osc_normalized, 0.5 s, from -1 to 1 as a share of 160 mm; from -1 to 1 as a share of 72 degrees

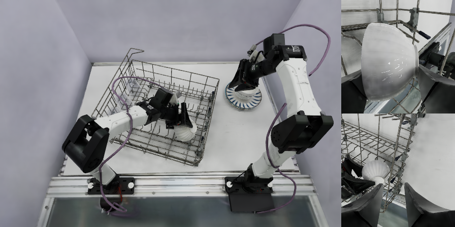R 366 -235 261, 34 45 -82, -8 -86 -50, 36. L 245 -26 124, 15 -73 -67, -17 -68 71, 64. Camera -111 43 856, 50 0 -87, -1 -100 0

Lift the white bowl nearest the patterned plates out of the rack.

[-0.002, 0.002, 0.003, 0.004, 0.000, -0.001, 0.18, 0.003, 0.001, -0.001, -0.001, 0.001, 0.001, 0.45]
